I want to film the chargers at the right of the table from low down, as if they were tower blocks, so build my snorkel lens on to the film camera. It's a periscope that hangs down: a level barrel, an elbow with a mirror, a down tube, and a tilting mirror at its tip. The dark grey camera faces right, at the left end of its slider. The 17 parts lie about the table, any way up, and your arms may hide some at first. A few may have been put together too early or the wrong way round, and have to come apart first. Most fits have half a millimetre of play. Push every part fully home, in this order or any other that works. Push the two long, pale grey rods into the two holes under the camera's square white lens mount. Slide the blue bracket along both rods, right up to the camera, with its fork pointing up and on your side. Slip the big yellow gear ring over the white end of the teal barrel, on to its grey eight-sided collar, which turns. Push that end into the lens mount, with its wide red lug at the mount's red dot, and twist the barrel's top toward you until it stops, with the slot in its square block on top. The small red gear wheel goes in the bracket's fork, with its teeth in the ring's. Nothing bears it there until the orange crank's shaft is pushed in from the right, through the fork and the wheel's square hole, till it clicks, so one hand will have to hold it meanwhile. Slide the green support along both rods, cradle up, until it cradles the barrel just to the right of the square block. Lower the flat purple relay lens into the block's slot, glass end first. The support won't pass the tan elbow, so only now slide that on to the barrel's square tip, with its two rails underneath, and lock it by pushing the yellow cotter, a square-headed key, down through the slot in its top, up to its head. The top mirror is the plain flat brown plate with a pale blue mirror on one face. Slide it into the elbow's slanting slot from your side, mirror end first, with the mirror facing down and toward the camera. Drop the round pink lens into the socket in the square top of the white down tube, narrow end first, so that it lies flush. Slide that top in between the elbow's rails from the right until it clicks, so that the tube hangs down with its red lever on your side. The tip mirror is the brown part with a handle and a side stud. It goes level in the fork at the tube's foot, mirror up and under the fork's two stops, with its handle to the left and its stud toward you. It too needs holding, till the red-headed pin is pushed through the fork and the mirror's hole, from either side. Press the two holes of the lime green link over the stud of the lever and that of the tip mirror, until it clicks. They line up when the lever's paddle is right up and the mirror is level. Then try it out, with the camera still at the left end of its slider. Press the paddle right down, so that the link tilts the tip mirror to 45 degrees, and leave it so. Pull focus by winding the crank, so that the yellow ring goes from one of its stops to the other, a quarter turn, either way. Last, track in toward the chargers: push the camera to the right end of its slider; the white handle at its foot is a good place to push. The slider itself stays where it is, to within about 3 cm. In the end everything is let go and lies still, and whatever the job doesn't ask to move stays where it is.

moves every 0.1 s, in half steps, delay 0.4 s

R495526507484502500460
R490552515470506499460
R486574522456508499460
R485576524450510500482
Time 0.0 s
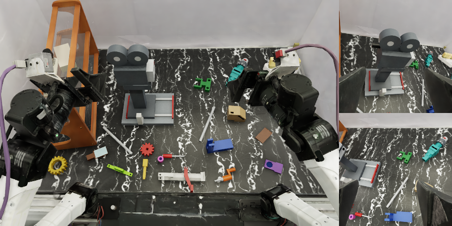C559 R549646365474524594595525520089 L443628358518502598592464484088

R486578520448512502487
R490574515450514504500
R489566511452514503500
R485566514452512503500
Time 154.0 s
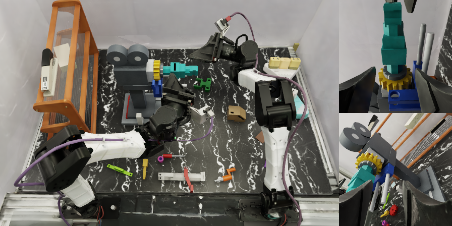C559 R512672416403482515496576565045 L498667383531499595499600502058

R513518505521544469500 L497414490495488525500
R513532507517542468500 L488424483492488533500
R513544509513542468500 L479426478488488538500
R509538509511534473500 L475440479488488536500
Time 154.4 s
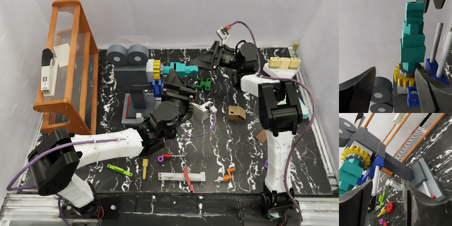C559 R513679414404491525509579561045 L499657381529498596498600502058

R506532503511532473500 L453466477490492535500
R504524500513528474500 L431498476492496537500
R504516498513528474500 L423520475492498539500
R506512497515528476500 L428550486496498535500
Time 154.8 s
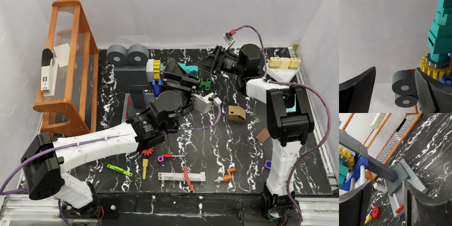C559 R517684414410502544532574560045 L498644378525502597491600501058

R506514499515528474500 L446576500499498530500
R506514499515528476500 L459594513499496528500
R508520499515532472500 L476594519502496522500
R512522499515536470500 L486578520508496513500
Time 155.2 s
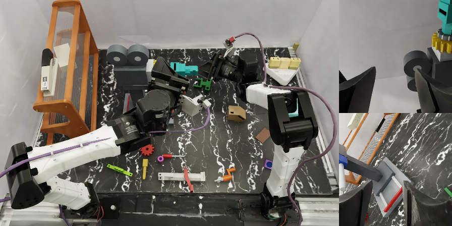C559 R519691414419513557548569554045 L488639373523505597481598499058

R514524498516540466500 L494544515509498505500
R518524500516542466500 L500518514506498501500
R521524504518544466500 L506500513
R525524505516544466500 L506500513
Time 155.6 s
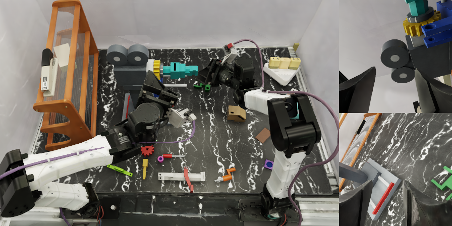C559 R520697413430521568563561547045 L480653372519509598468595497058

R527520507518546466500 L506506513
R527510509520546466500 L506510513499500506500
R527508509522546465500 L505510511499500506500
R527508509522546465500 L505504508
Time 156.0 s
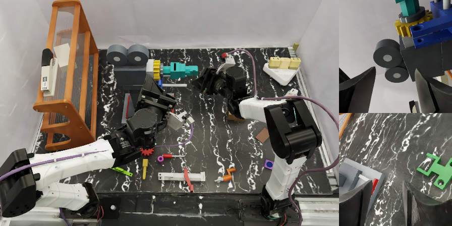C559 R522706411447530579580549535045 L479656373518505598470595501058

R529514509522548467500 L504498504
R531526507518548466500 L502496500
R527526505513536474500 L500494500
R527530503509534475500 L500494500
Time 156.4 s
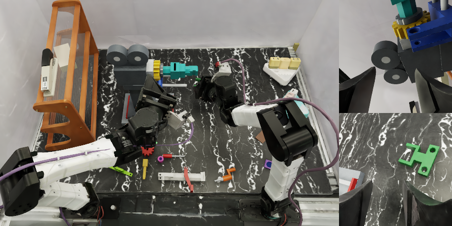C559 R525712409469535589592533519045 L479657374517506598467595500058

R525522503509532477500 L500496500
R518522502512532479500 L500494500
R508516501510522483500 L500496500
R505506506511520487500 L500494500
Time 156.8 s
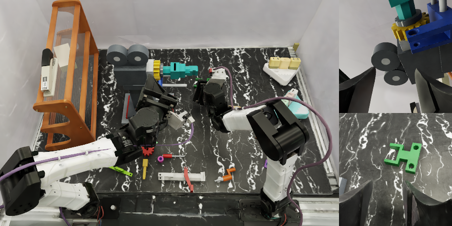C559 R527716409491533594598519503045 L480658374518506598467594500058

R507498507511518489500 L500494500
R503500508511518489500 L500496500
R499506506509518487500 L500496500
R497504508509518487500
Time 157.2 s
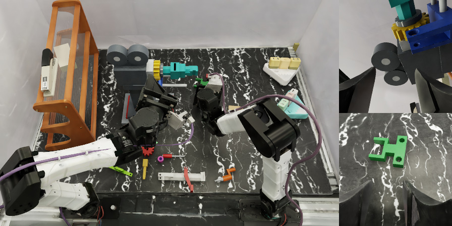C559 R531721408506532595599509491045 L480658374518506598467594500058

R495498509509514489500
R495492509509510493500
R493490509510506497500
R491488509508504499500
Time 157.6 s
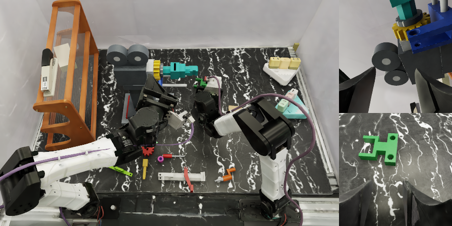C559 R533723407516530594598503483045 L480657374518506598467594500058

R487492510506502499500
R487494508
R487494508
R492496505
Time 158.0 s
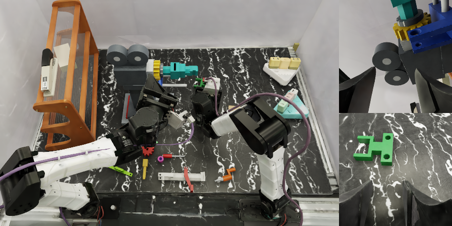C559 R534724408521528594598500478045 L480657374518506598467594500058

R498496502
hold
hold
hold
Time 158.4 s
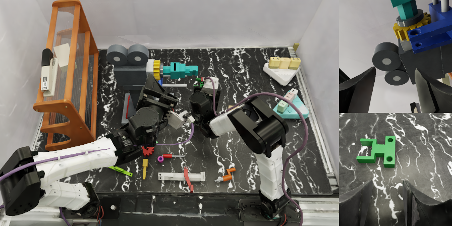C559 R532723408522526594597500478045 L480657374518506598467594500058

hold
R504506516500500500486
R510512531500500500486
R511520541500500500490
R513524541
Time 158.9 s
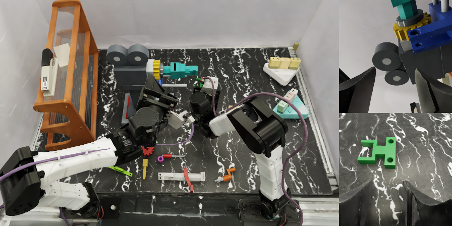C559 R532723409522525594597500477045 L480657374518506598467594500058

R514520533
R509514529
R503508526
R503508526
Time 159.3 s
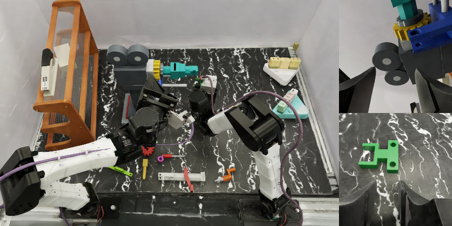C559 R531723411522525594597500477032 L480657374518506598467594500058

R505510524
R506512519
R506512519
R506512517
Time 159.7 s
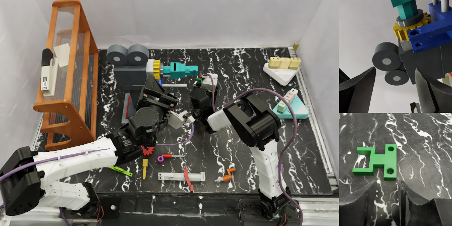C559 R533726416523525594597500476032 L480657374518506598467594500058

R504508516
R503506510
R503504508
R503504506
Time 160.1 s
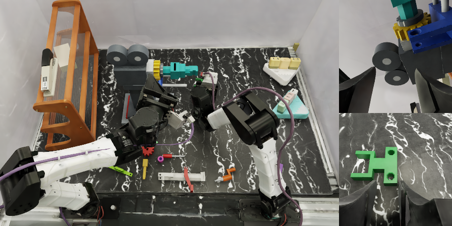C559 R533727419523525594597500476032 L480657374518506598467594500058

R503504506
R503504506
R503504506
R502502504
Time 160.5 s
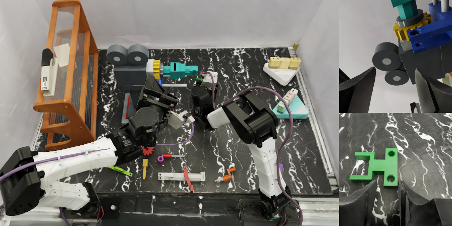C559 R534728419523525594597500476032 L480657374518506598467594500058

hold
hold
hold
hold
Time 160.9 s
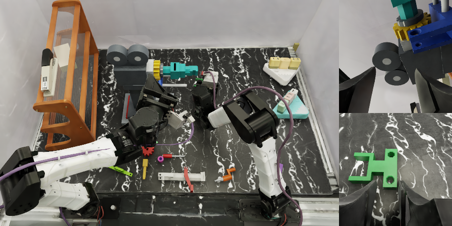C559 R534728420522525594597500477032 L480657374518506598467594500058

hold
R500500498500500500468
R500500498500500500468
R500500498500500500480
R500500498500500500481
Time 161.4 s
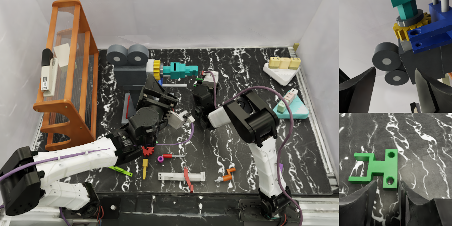C559 R534728420521525594598500478032 L480657374518506598467594500058

R500500498500500500481
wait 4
R500486500 L524506483500512498500
R500474500 L551510468499526494500
R500472500 L549512468499524494500
R500444498 L562518459497532494500
R500414498 L563524455497534494500
R500414500 L550526462498530498500
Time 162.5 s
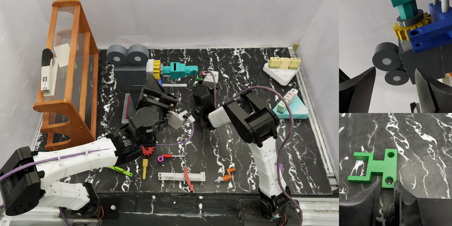C559 R534728420521525594598500478020 L480657374519506598468595501058

R498434498506500515490 L558532457498534498500
R497472494507500527490 L563532455498536496500
R498486482509502541490 L578534443497542494500
R503478473512504551490 L586536438497546494500
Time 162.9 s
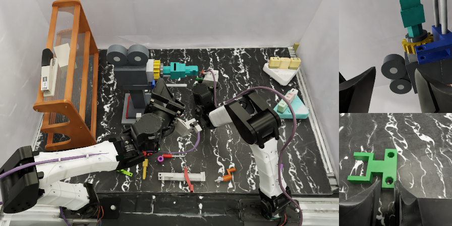C559 R534725420521527594598499478020 L490656368533504594473596505058

R501444470517508558490 L563536455498534498500
R493406473524510566490 L537536474496522502500
R492386467528510567490 L517530486496512504500
R495392458526512568490 L507526491498508504500
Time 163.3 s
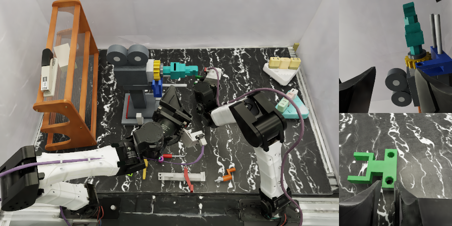C559 R534723419519527594598506479020 L497657363546503589477597509058

R500414446520510566490 L505526493498506504500
R503432441517512564490 L503526494499504506500
R503448435515510565490 L503524494499504506500
R501456434513508565490 L502516496
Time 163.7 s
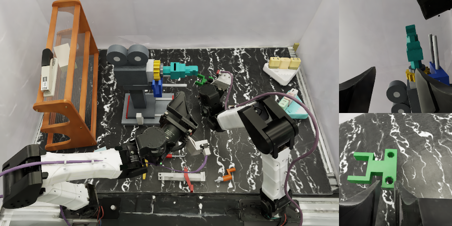C559 R534716413516526595591533475020 L505659359557502582481597511058

R499462436513504565490 L502510498
R497462442516504567490 L502504498
R490460447516498567490
R484460451516496567490
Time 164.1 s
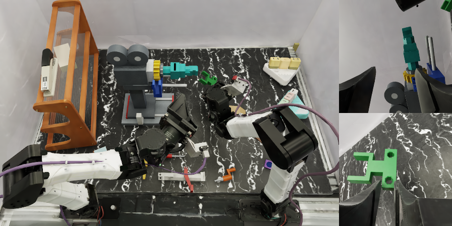C559 R536708404515524596577558474020 L505661358559503581480597511058

R477452460518490566490
R472446465518488566490
R465438472519482564490
R463430476521480564490
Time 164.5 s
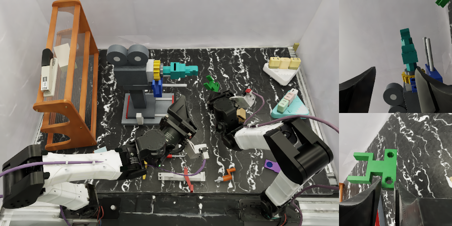C559 R538706396511524597558577474020 L505662358560503580479597511058

R458418483523476560490
R458416487522476554490
R464422488519478544490
R470428487516480536490
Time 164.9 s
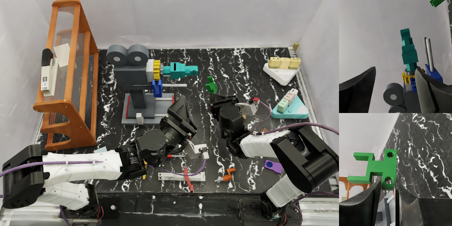C559 R535701391501520598536591481020 L505662358560503580479597511058

R477434489516484530490
R481440492515486524490
R485444494512488521490
R487446495512490519490
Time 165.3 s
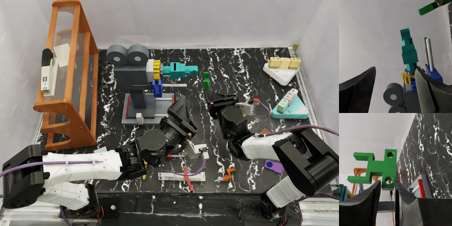C559 R529694390488512599517598490020 L505662358560503580479597511058

R490446497512490519490
R490444497514492519490
R490440499514492519490
R492442499514492517490
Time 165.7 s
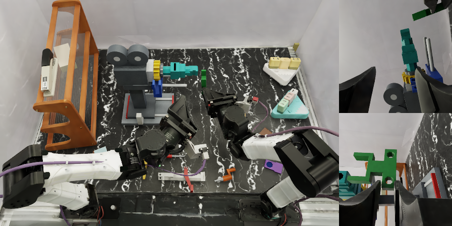C559 R526690389482508598509599494020 L505662358560503580479597511058

R494448499512494515490
R496450500512496513490
R498452500512498513490
R498452500511498511490
